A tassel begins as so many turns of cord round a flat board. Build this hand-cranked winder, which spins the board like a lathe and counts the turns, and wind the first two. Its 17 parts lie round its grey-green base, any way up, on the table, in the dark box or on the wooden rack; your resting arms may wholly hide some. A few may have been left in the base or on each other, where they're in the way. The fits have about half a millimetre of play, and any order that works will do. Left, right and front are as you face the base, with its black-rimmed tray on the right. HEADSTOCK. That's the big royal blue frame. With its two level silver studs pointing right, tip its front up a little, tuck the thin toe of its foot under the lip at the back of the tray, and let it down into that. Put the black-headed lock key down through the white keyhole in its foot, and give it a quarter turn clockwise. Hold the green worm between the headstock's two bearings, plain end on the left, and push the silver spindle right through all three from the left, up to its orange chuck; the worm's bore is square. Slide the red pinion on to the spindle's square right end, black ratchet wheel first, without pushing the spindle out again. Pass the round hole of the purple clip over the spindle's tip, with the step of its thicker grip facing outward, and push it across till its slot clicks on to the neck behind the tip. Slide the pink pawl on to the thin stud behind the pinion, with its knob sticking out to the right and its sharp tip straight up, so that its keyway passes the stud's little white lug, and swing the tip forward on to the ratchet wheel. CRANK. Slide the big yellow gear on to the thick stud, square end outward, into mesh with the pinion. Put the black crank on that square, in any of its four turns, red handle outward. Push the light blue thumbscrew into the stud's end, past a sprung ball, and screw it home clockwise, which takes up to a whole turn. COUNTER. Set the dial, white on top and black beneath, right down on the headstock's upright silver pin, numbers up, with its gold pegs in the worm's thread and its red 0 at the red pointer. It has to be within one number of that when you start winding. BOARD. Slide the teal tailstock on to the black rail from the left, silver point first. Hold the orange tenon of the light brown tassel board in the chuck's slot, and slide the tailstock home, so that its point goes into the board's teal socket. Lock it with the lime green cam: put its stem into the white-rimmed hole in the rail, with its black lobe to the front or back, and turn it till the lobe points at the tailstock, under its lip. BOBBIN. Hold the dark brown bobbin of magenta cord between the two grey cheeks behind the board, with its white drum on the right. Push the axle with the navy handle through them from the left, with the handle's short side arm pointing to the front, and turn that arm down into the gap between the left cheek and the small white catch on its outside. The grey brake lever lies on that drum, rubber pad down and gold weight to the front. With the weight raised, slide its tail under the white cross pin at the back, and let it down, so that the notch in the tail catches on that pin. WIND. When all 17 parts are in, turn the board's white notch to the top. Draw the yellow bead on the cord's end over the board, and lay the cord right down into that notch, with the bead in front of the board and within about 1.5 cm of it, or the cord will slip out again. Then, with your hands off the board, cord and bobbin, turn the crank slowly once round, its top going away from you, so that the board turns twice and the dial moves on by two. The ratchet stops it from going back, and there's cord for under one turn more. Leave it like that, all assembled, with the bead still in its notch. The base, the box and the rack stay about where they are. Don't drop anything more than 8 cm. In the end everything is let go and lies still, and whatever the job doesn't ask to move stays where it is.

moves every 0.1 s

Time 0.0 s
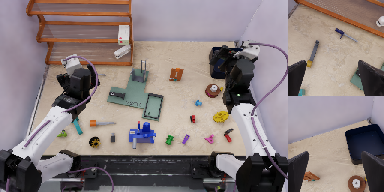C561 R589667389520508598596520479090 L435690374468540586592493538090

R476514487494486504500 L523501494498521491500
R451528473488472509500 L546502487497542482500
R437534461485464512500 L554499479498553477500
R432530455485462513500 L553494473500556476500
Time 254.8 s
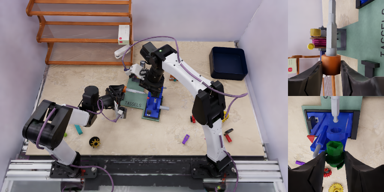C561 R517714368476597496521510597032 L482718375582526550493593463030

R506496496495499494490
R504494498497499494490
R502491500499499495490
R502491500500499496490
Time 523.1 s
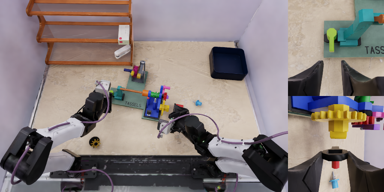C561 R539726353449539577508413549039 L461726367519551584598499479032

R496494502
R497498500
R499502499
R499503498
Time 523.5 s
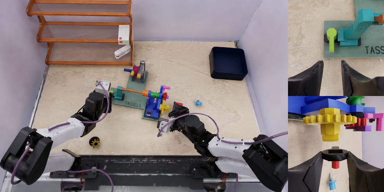C561 R539724354448536578511412547039 L461726367519551584598499479032

R499504498
R500503498
R500503499
R501503499
R501503499
R501503499
R501503499
R498503500
R495502501
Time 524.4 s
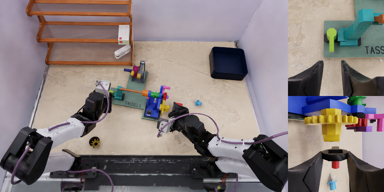C561 R538724354448536577510413548039 L461726367519551584598499479032

R494501501500500500490
R491501500
R492500500500500501490
R492499501
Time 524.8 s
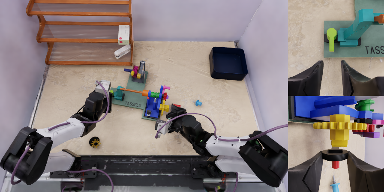C561 R536726353447539575507414550039 L461726367519551584598499479032

R494495503
R496495503
R498494503502501502490
R498493503502501502490
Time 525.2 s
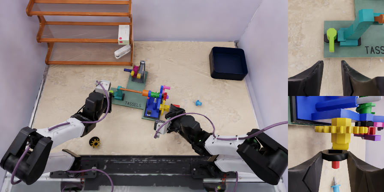C561 R535727353447540575507414551039 L461726367519551584598499479032

R498494503502501502490
R499494503
R499495502
R499496502
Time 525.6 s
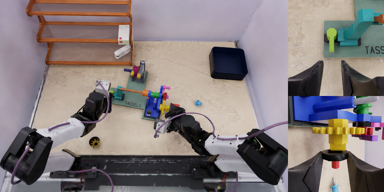C561 R535726353447539576508414550039 L461726367519551584598499479032

R499497501
R500498501
hold
hold
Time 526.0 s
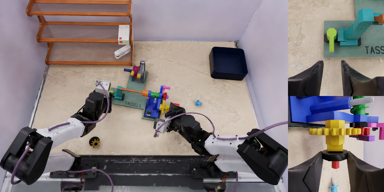C561 R535725354447537576509413549039 L461726367519551584598499479032

hold
R499500501501500500490
R497499502
R495500501
R493500501
R494500500
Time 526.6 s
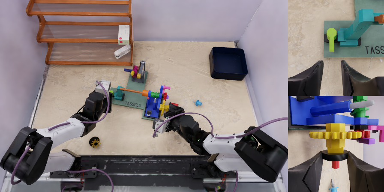C561 R533725354447537577509413548039 L461726367519551584598499479032

R497500500
hold
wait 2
R497500501
R496499501501500500490
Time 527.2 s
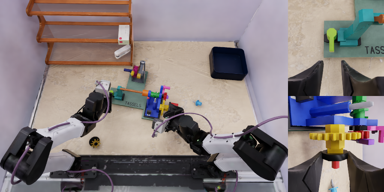C561 R533725354448536577510413547039 L461726367519551584598499479032

R494500501
R492500501
R493500502
R493500502
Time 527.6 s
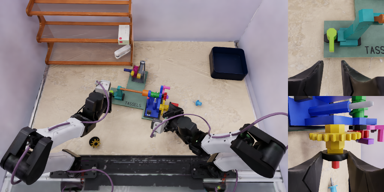C561 R533725354450535579510411545039 L461726367519551584598499479032

R493500501499497501490
R493500501499497500490
R493501501499497500490
R493501501499497500490
R493501501499497500490
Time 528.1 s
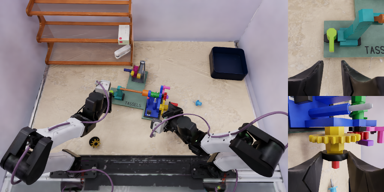C561 R532725354449535579510412546039 L461726367519551584598499479032

R495501501499497500490
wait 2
R497501499
R497501499
R497501499
R497501499
R497501499
R497501499
R497501499
R497501499
R500512493488497499490
R502522486476496498490
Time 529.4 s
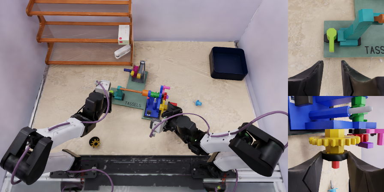C561 R532725354449537578510413548039 L461726367519551584598499479032

R501520486470496500490
R500518485468496502490
R499517485468496503490
R499515485469496503490
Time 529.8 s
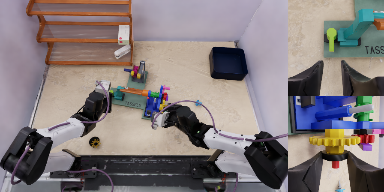C561 R532725354446551567513426567039 L461726367519551584598499479032

R499513485469496504490
R498512485470497504490
R498511485470497504490
R498510485471497504490
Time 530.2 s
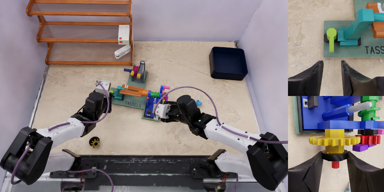C561 R532725354444564553516446582039 L461726367519551584598499479032

R498509484471497505490
R498507485471497505490
R498506485472497505490
R498506484472497505490
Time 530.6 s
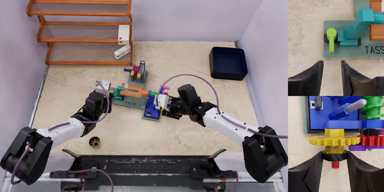C561 R531725353441572537518468593039 L461726367519551584598499479032

R498505484472497506490
R498504484472497506490
R498503491475499506490
R498501498479500505490
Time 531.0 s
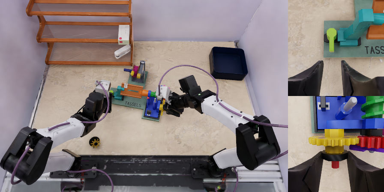C561 R531725353437575519520491598039 L461726367519551584598499479032

R498501498485500504490
R498501498492499503490
R498501498497499502490
R498500499
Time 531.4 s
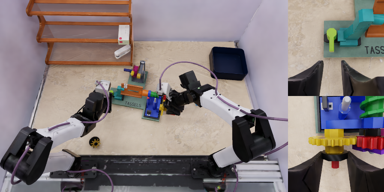C561 R531725353436576513521501598039 L461726367519551584598499479032

R498500499
R498500499
R498500499
R498500499
hold
